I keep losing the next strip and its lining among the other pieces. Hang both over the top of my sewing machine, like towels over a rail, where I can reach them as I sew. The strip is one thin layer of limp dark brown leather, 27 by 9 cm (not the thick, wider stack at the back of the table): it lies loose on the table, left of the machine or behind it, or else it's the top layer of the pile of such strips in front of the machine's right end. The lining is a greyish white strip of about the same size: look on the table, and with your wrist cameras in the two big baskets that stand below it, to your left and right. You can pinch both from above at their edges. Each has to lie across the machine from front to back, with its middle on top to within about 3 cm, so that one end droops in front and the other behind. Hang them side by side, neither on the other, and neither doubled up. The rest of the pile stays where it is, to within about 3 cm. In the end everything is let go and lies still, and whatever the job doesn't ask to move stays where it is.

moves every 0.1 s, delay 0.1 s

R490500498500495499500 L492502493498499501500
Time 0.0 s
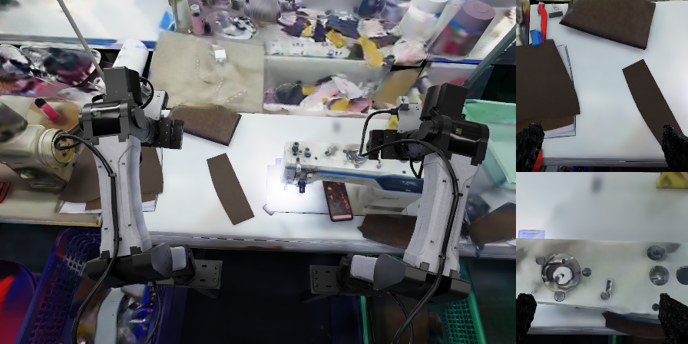C562 R586644348504588548600498496094 L445645355500587549600505492094

R481501495501489497500 L485504485496498502500
R461501489501478495500 L470509470492496504500
R447500484503469492500 L460514456489495505500
R435496479505461490500 L452516442486495506500
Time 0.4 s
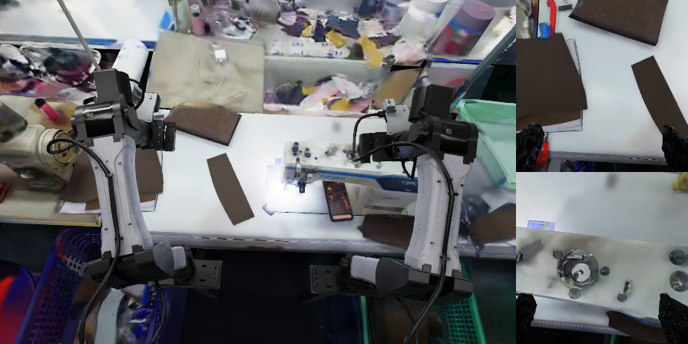C562 R575646347496588546599497514094 L436647351494590544600507498094

R431496477506458488500 L451515435485496507500
R432497478506457487500 L452516433484498506500
R433499479505457487500 L454518433483499506500
R435500480505458487500 L457522433483501504500
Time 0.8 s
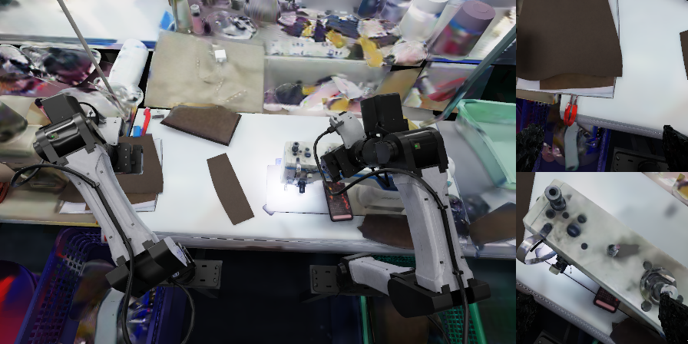C562 R549646340481588544579487560094 L416652332484594530599514510094

R434501482505458487500 L460524433484502503500
R432500485506458488500 L463528433485504501500
R431495486507457489500 L465530435486505499500
R432498487507457489500 L466533437489506498500
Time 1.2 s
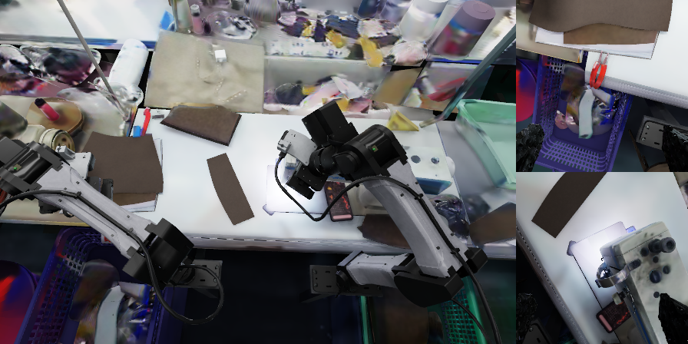C562 R525649333473591533540479589094 L401661310482597515598516514094

R433504487505456489500 L464536439490507497500
R444526487501458485484 L467540439492508495500
R453543488498460482484 L469541440493509494500
R471560491494467480474 L472546441495510493500
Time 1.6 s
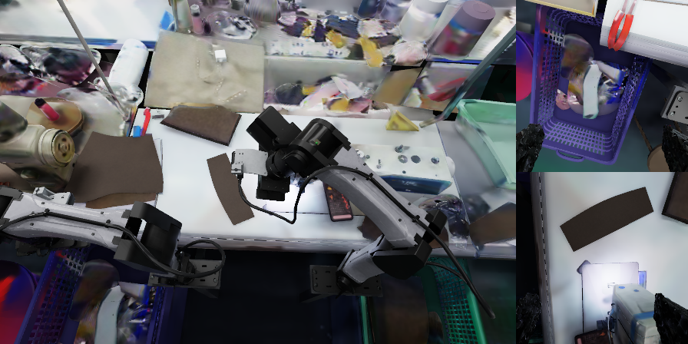C562 R505657329475595521496477597079 L390673289488599506598511514094

R482569494492472480482 L474549443496510493500
R492573496491478481476 L477556448497509494493
R495572496491481482485 L479561452498509495493
R495556497493485487486 L482567460500508496487
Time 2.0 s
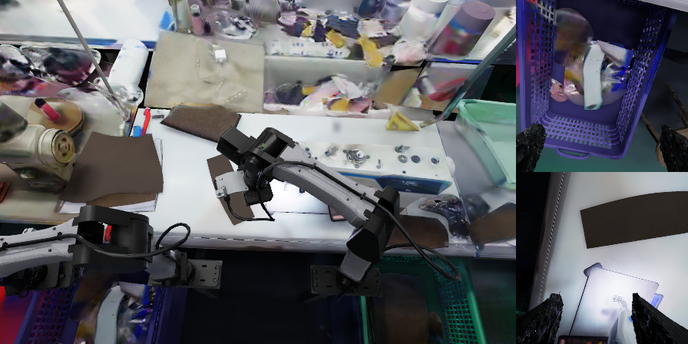C562 R501680328494600507471492595047 L382691272497600504599503511088

R496541497495488490493 L483571464501507498491
R498521498497492495500 L486576473503507499484
R500510497498494497500 L487578480504507501488
R502505497498496497500 L488580487506506503481
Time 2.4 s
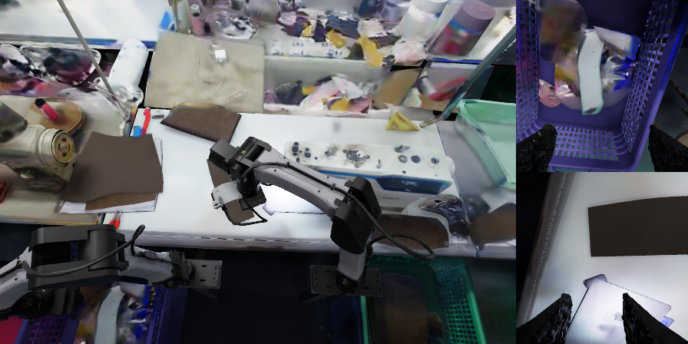C562 R499689329499600503464497593041 L379712263502600505600498507071

R503505496498497497500 L489581492508505504487
R504505496498497497500 L489576495508505505483
R504505496498497497500 L489572496508504505489
R504504496498498497500 L491555498507504505490
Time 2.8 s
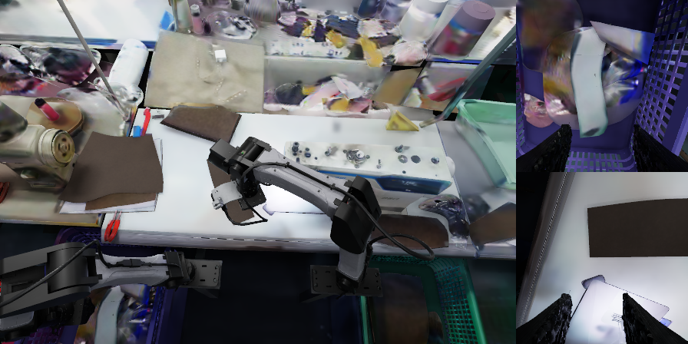C562 R499689329499600503462497592041 L377741259503599511600497503045

R503504496498499497500 L493542500507503504495
R503503496 L496522502506502503500
R504501497 L498510504505501502500
R504499497 L500503505504501501500
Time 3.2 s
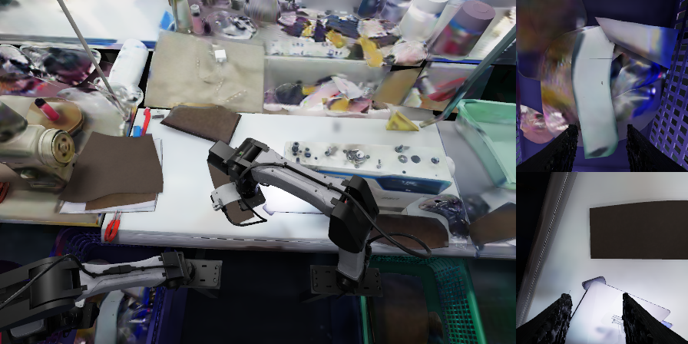C562 R499690328500600502461498592041 L375751258500599513600500501041

R504499498 L503502505504501499500
R503499498 L505502506505500498500
R502499499 L506502506505500498500
L506502506504500498500
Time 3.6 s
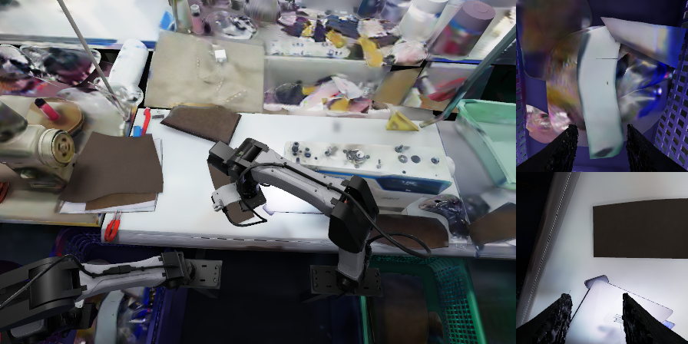C562 R500690328502600501461499592041 L374751258497599514600503500041

L506502505503500497500
L506502504503500497500
L506501503502500497500
L504500502
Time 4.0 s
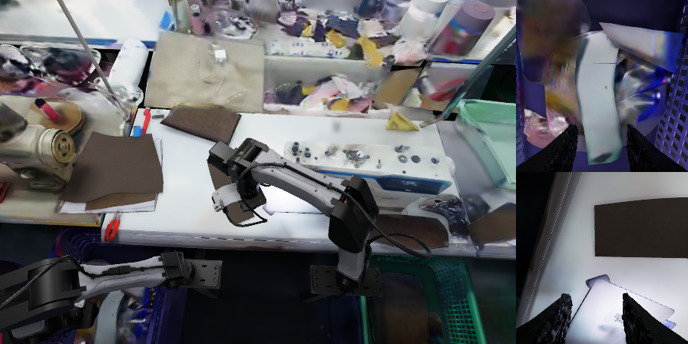C562 R500690328502600501461500592041 L375752259498599517600502500041

L501499500
hold
L499499499
hold
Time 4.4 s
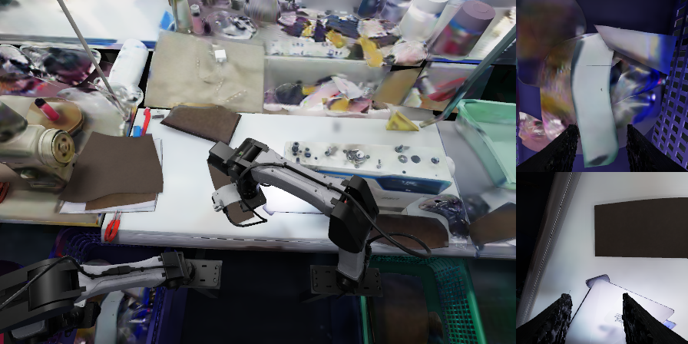C562 R500690328502600501461500592041 L376752259500598518600500500041

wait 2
R497508498
R494517497
R490534494501499501500
R483545494502499502500
R481553497502500503500
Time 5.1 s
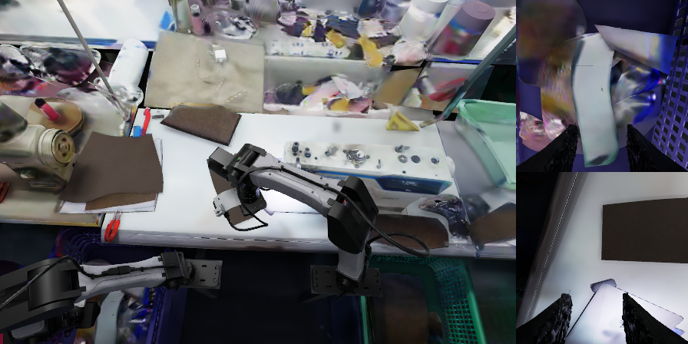C562 R501696325505600499459502591041 L376752259500598518600500500041

R480554503503501505500
R483545507503502506500
R484536508503502506500
R484520508503502507500
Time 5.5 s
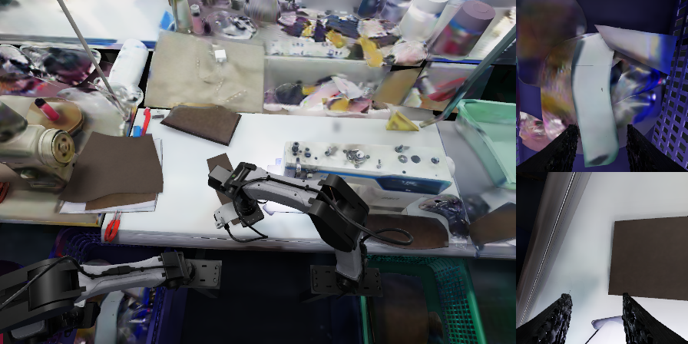C562 R500713323506600499458503591041 L376752259500598518600500500041

R486512506503502506500
R489506504502502505500
R491505503502502503500
R493508502501502503500
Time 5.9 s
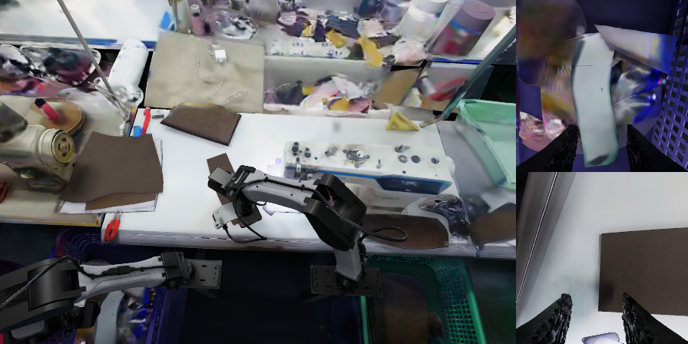C562 R498715324503600501458501591041 L376752259500598518600500500041

R493512502501502502500
R495515501
R495516501
R496512501
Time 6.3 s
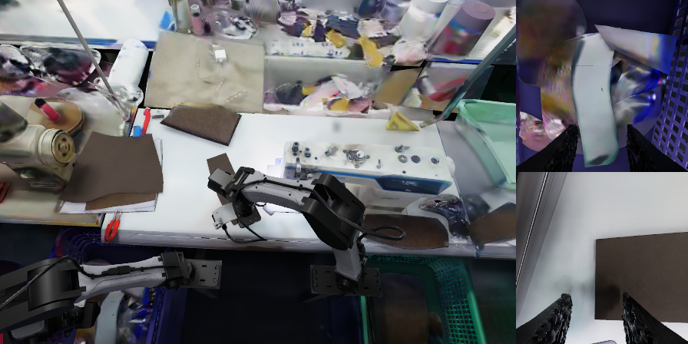C562 R497717325503600501459500591041 L376752259500598518600500500041

R495507501
R495504501
R496504500
R496504500
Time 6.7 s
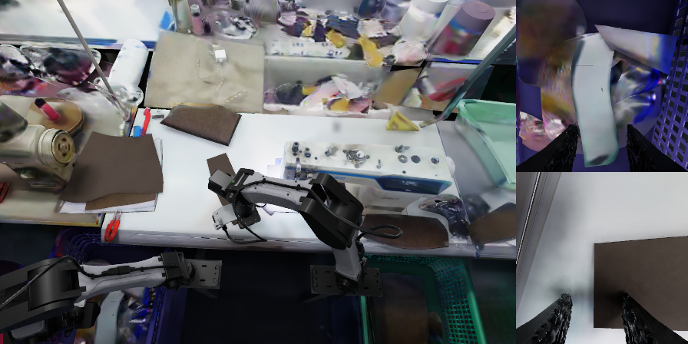C562 R497718325502600501459500591041 L376752259500598518600500500041

R497504500
R497504500
R498503500
R498503500
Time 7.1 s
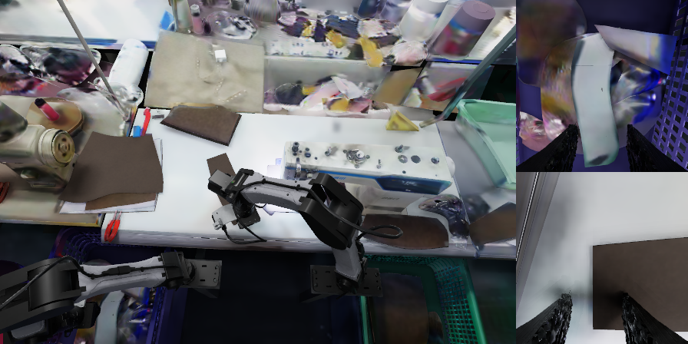C562 R497718325502600502460499592041 L376752259500598518600500500041

R498503500
R499503499
R499503499
R500503499
R500503500
R500503499
R500502499
R500502499
R500502499
R499502500
R500502499499500500460
R500502499499500500460
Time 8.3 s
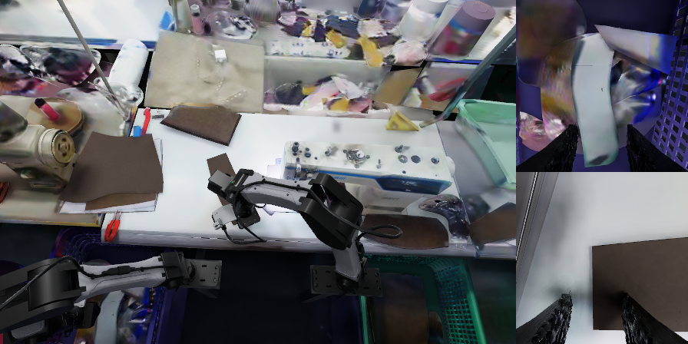C562 R496718326501600504460497592018 L376752259500598518600500500041

R502502495497499499483
R503501495497499499493
R503501495497499499493
R503501495497499499493
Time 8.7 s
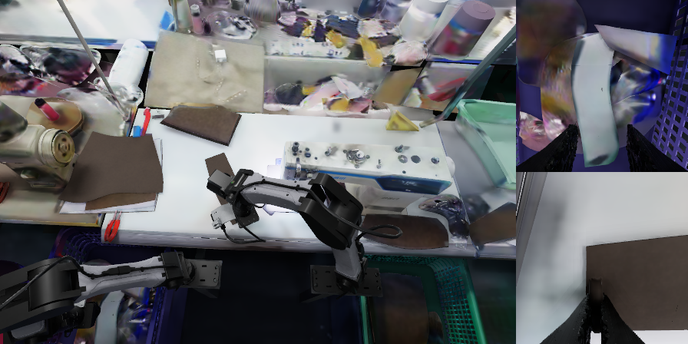C562 R496719326501600504460497592008 L376752259500598518600500500041

R503501496
R503501496
R502492497
R501482499
R497463507
R493446515498501500493
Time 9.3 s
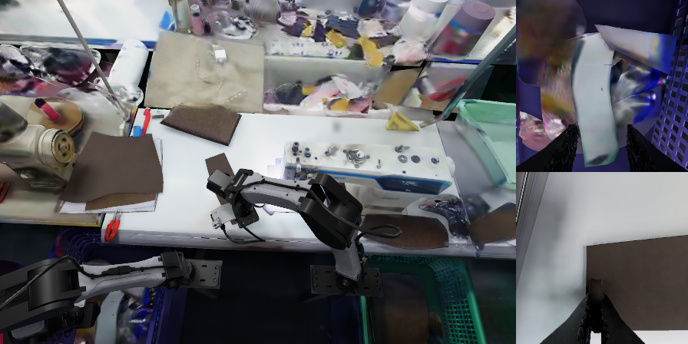C562 R495718325502600502460499592008 L376752259500598517600500500041

R491432523500511502493
R496428525501522502493
R505438519500532500493
R510447513499538499493
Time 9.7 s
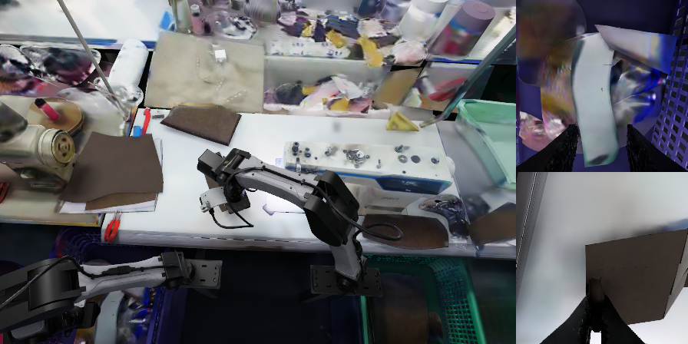C562 R488700333495600504472495596008 L376752259500598517600500500041

R512452509498541500493
R510452510499543501493
R508451512500544502493
R507451512500544502493
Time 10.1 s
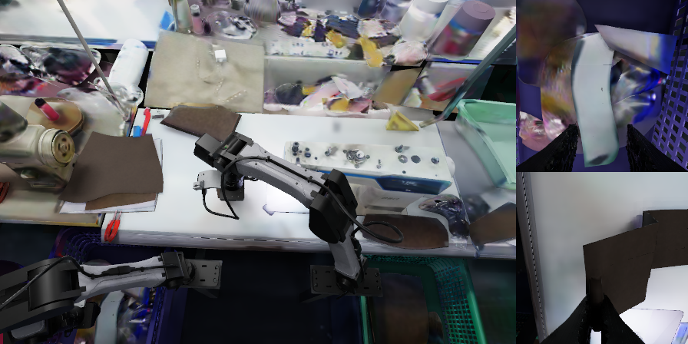C562 R486689336494600504509497600008 L376752259500598517600500500041

R509458510501537502493
R512465509501531501493
R514474506501521499493
R513479507502514499493
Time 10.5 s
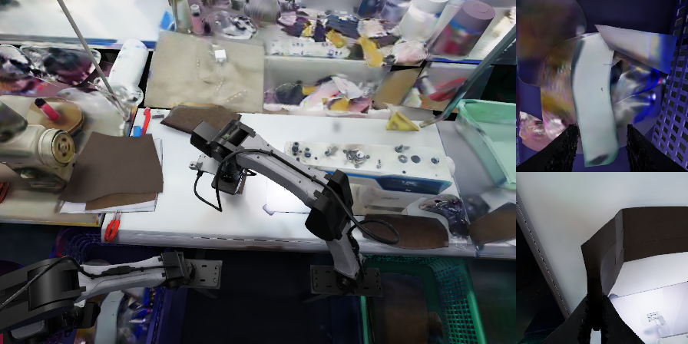C562 R485683337493600504535498594008 L376752259500598517600500500041

R512482507502509499493
R512482507503507500493
R510481508503505500493
R510481508504505501493
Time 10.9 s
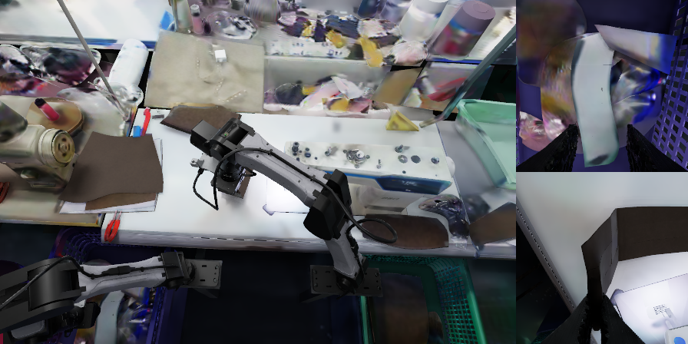C562 R486682337495600503541499591009 L376752259500598517600500500041

R509483507504504501493
R507488504503502500493
R505489501503501500493
R503489501503500501493
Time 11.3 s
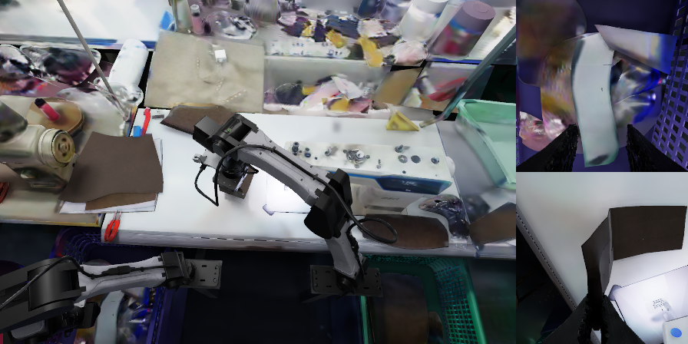C562 R488680338496600504544499590009 L376752259500598517600500500041

R501491501503500502493
R500492501
R500493500
R499497500
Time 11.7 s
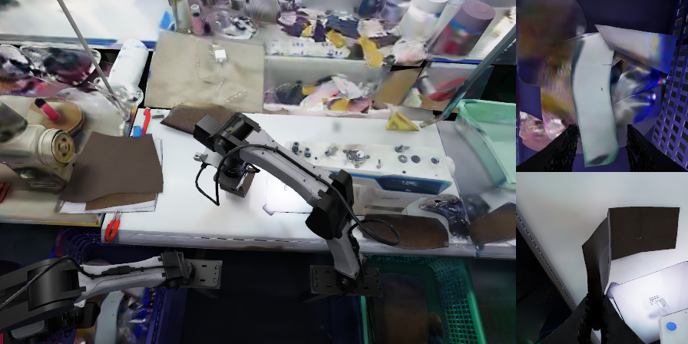C562 R489677339495600506545497589009 L376752259500598517600500500041

hold
R498504500
R499504500
R498504500
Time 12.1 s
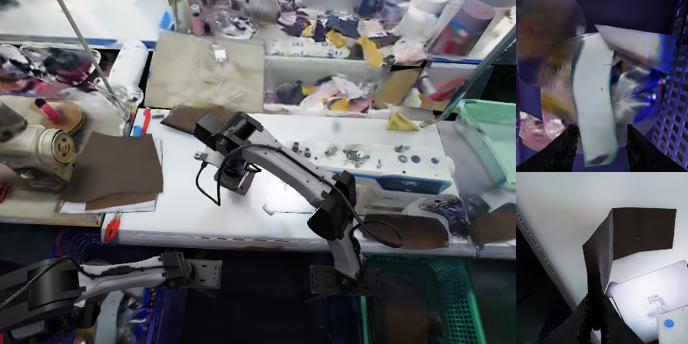C562 R489677339494600507545497589009 L376752259500598517600500500041

R499504500
R499503500
R499503500
hold
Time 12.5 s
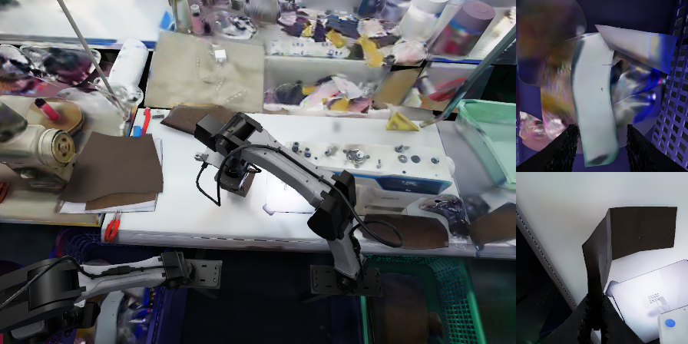C562 R489678338495600506545497589009 L376752259500598517600500500041

hold
hold
hold
hold
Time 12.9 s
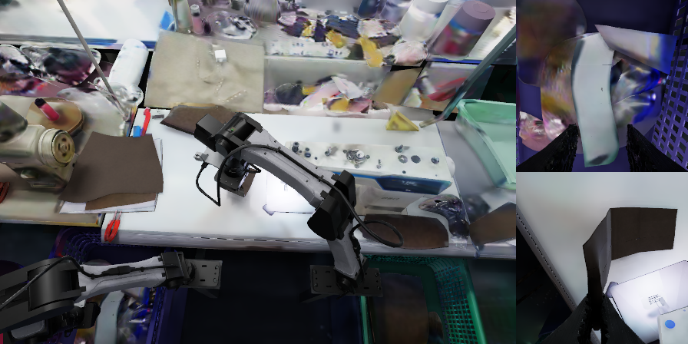C562 R489678339494600506545497589009 L376752259500598517600500500041

hold
R502497499499504501493
R503493497498508503493
R506485495497517507493
R508476493497524510493
R509468492497530514493
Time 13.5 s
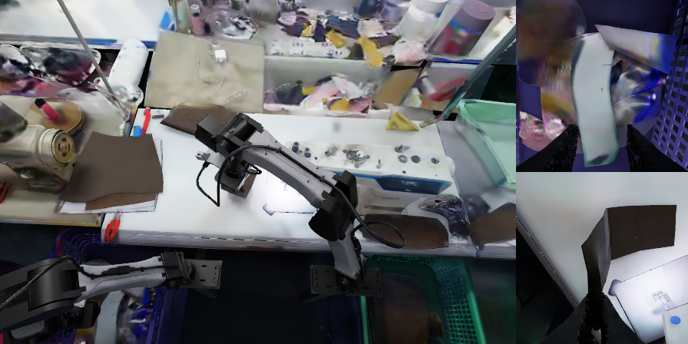C562 R490677338494600506552498586009 L376752259500598517600500500041

R508464492496534516493
R508466491495535517493
R506468492494536517493
R506470492494536517493
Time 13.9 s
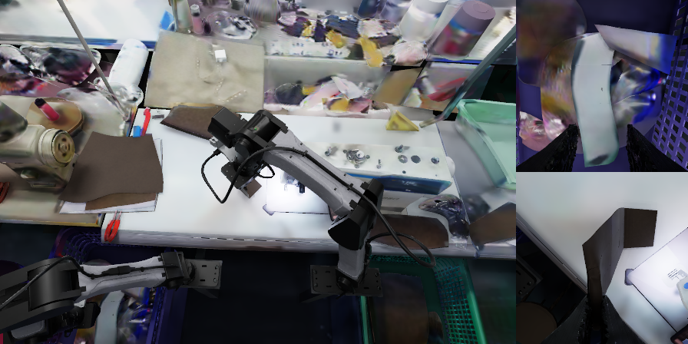C562 R495666335482598510577508563009 L376752259500598517600500500041

R505470493494537517493
R506470493494537517493
R507469494494537518493
R510470494494537518493
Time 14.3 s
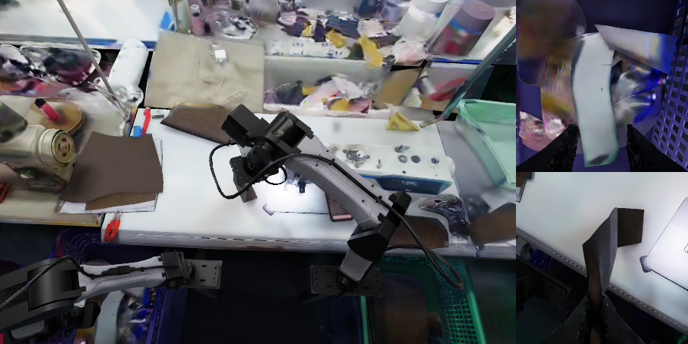C562 R498657332473595515592521532009 L376752259500598517600500500041

R513470494494536518493
R517471494494536518493
R520472495495536517493
R525474496495537517493
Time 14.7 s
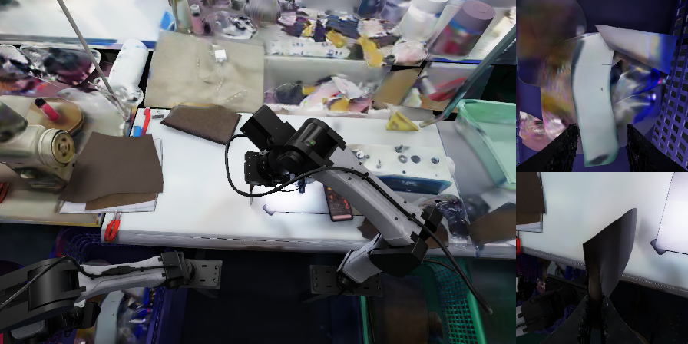C562 R503650329465591520594535504009 L376752259500598517600500500041

R530475498495537517493
R538478499495538517493
R543478499496538516493
R548480499496537516493
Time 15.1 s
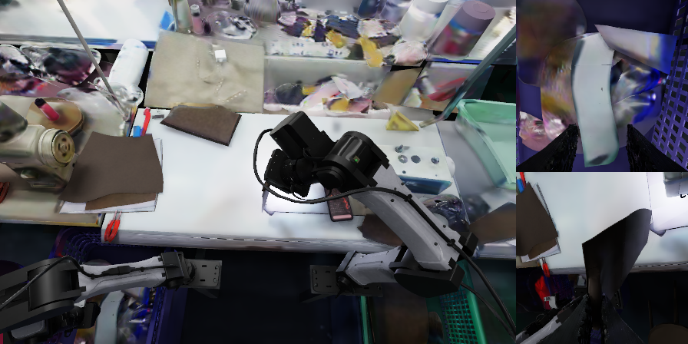C562 R514643325459587529582548471009 L376752259500598517600500500041

R552481498496537515493
R557484500495537513493
R558485500495536512493
R559486504496536509493
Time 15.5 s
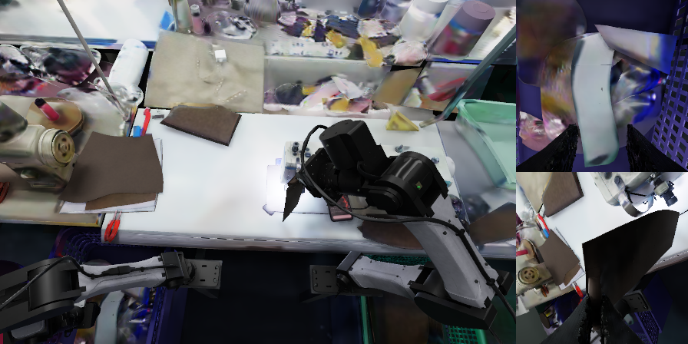C562 R533634323459579545553561441009 L376752259500598517600500500041

R558486506497535507493
R557482510499534505493
R556477513501532504493
R554474515503530503493
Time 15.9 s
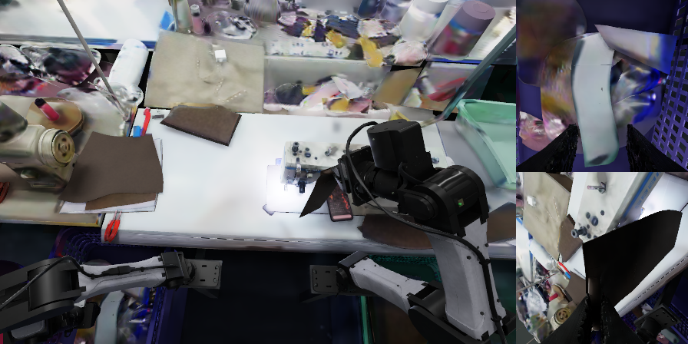C562 R550631326472578556526563426009 L376752259500598517600500500041

R550476517502528502493
R539479527501522500493
R529485541498516499493
R515493554496508499493
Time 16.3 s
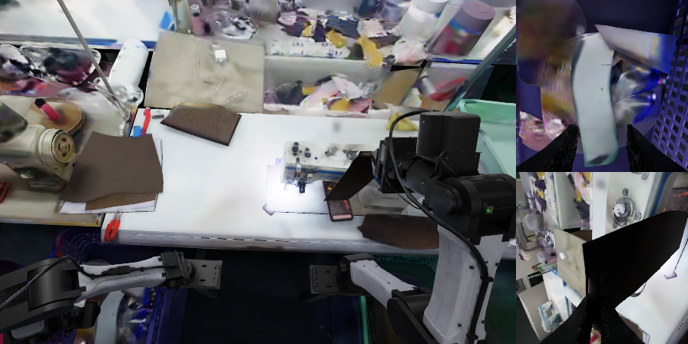C562 R568622331492574567498567426009 L376752259500598517600500500041

R506498560495503499493
R500504560494499498493
R499506560495498498493
R500514555494498498493
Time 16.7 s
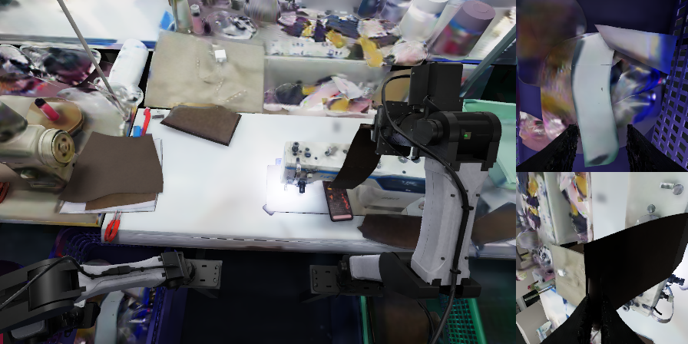C562 R571624350497580559493559420009 L376752259500598517600500500041

R500520552493498498493
R500526547492498498493
R500530545491498499493
R501532540492498499493
